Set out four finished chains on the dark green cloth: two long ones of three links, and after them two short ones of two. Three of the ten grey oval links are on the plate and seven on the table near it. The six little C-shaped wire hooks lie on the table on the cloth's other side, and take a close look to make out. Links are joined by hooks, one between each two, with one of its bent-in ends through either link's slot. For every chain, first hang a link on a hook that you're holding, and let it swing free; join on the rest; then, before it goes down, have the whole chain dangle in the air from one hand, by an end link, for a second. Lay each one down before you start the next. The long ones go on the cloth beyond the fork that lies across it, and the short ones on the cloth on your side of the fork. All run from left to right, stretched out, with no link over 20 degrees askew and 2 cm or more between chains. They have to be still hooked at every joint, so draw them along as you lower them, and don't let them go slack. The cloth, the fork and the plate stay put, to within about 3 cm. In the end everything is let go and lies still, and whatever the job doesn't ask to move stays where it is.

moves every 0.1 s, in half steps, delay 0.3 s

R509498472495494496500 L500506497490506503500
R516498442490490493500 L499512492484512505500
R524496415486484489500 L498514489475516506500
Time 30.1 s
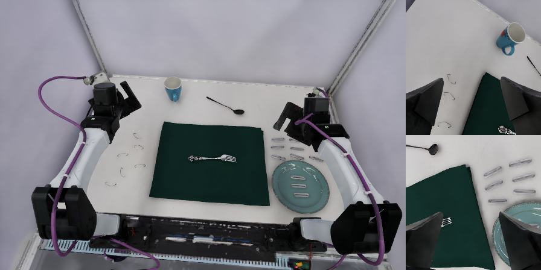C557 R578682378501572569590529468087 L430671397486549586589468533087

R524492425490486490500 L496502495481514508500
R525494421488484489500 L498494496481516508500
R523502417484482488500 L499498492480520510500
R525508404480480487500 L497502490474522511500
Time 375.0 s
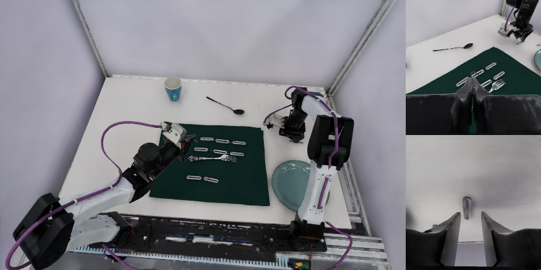C557 R603725396499600501516499599033 L494674366564502577577500436001

R498502493
R497502498
hold
R496500502
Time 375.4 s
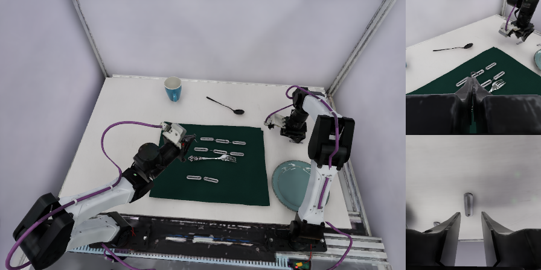C557 R604725395500600498516502599033 L494674366564502577577500436001

R496500502
hold
R497506500
R498512499
R498516496
R498522496
R498526496
R498526499
R499524502
R498520499
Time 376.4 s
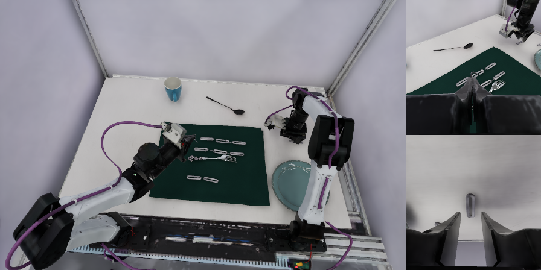C557 R604726394500600498516502599033 L494674366564502577577500436001

R498516499
R498514496
R498510499
R498510499
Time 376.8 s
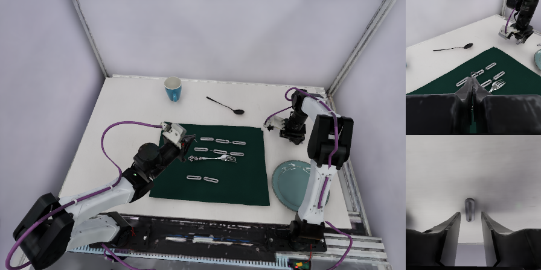C557 R604728394500600498516502599033 L494674366564502577577500436001

R498508499
R500506500
hold
hold
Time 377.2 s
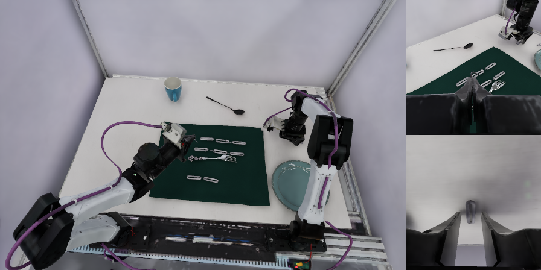C557 R604729394500600498516502599033 L494674366564502577577500436001

hold
R498502499500502500494
R498502499499502502494
R498502499499502502488
R499502494499502502488
R499502494497502500488
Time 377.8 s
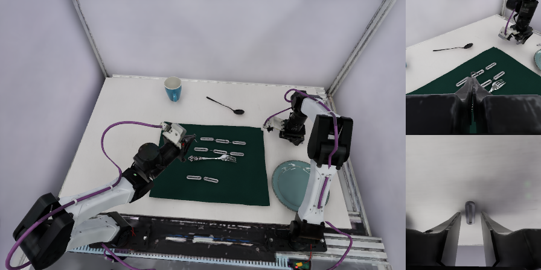C557 R604729395501600499516501599029 L494674366564502577577500436001

R498502493496502502490
R497502490496502502491
R497502490496502502493
R498502493496500502495
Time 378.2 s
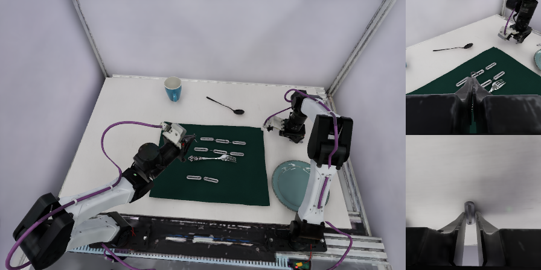C557 R604729396501600500516500599013 L494674366564502577577500436001

R498502493496500502495
R498502493496500502504
R498502493
R498502493
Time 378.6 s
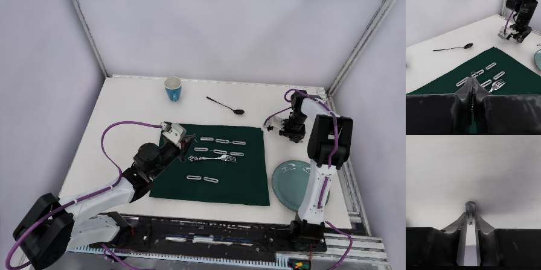C557 R604729396501600500517500599012 L494674366564502577577500436001

R498502493
R496502495
R497502498
R498502499
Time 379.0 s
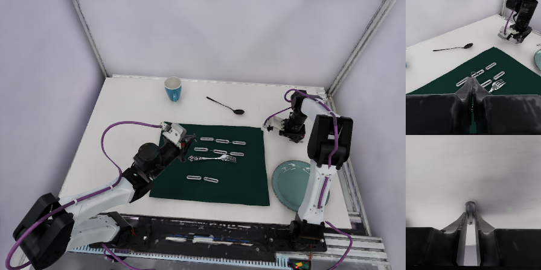C557 R604729395501600500517500599012 L494674366564502577577500436001

hold
R499488502
R499474502
R493454502509504514500
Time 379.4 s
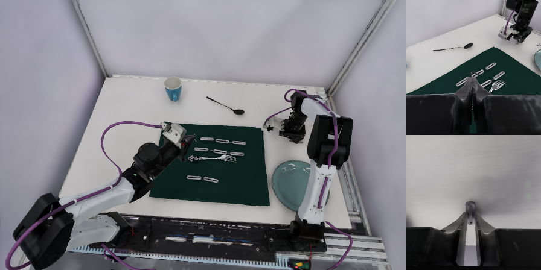C557 R604729395501600498517502599012 L494674366564502577577500436001

R490436507518508526500
R476420512529512537500
R466404509537516543500
R449394501542516544500
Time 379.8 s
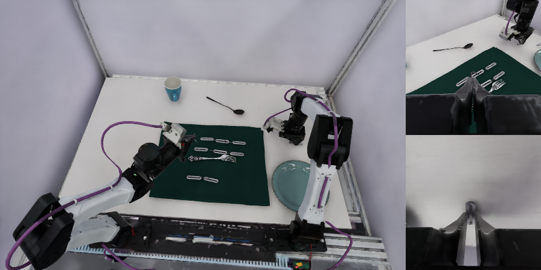C557 R602729391496600494517507598012 L494674366564502577577500436001

R432392501543516545500
R422400501543516545500
R418412506543516543500
R434426515540514533500
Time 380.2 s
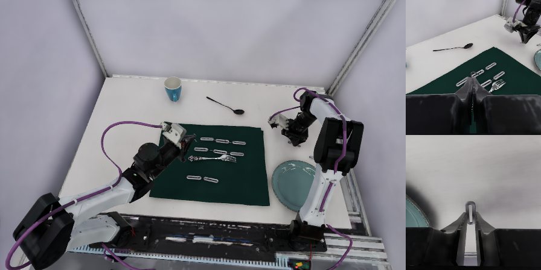C557 R597721387477597500524506597012 L494674366564502577577500436001

R431428518541512531500
R427428517541512531500
R422428514541510531500
R415424513543510533500
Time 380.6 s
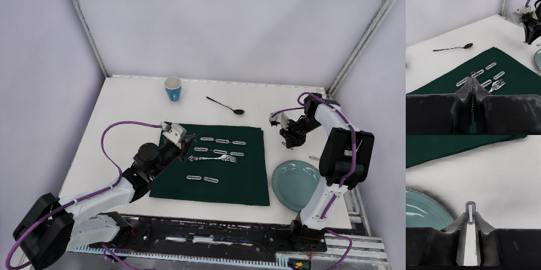C557 R587713381459591510532504595012 L494674366564502577577500436001

R414422518544512531500
R412424514543512533500
R409424514543512533500
R408424516545512534500
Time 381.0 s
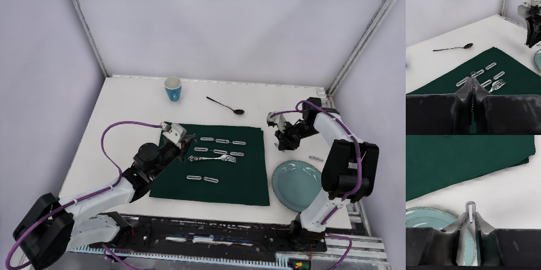C557 R574709375447582520538502592012 L494674366564502577577500436001

R408424516545512534500
R432432527539510527500
R433428529541510529500
R428428529543512530500
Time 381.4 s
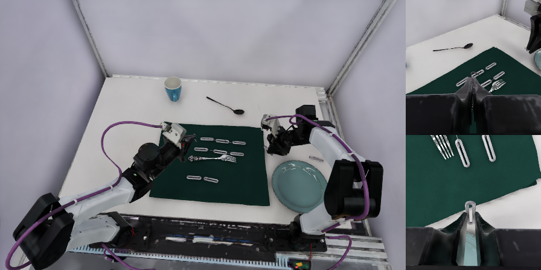C557 R563705370439574528543501590012 L494674366564502577577500436001

R414428515543512533500
R429426521542508527500
R431416531544512528500
R431418531544514531500
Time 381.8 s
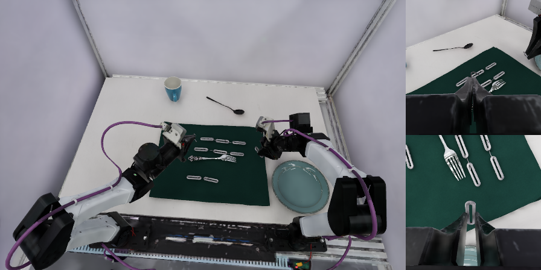C557 R553703366433566535548502588012 L494674366564502577577500436001

R418422518545516534500
R406416514547516538500
R408406523550522540500
R416400532550524543500
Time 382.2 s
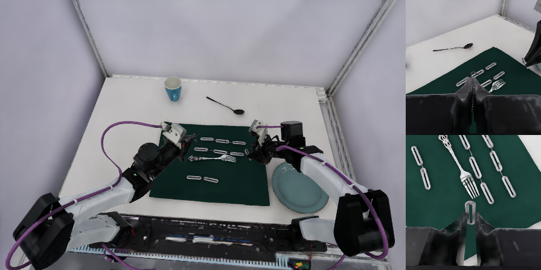C557 R540701361427555540550503587012 L494674366564502577577500436001

R415396533551526546500
R413390535551528551500
R423388535550528550500
R422390534551528556500
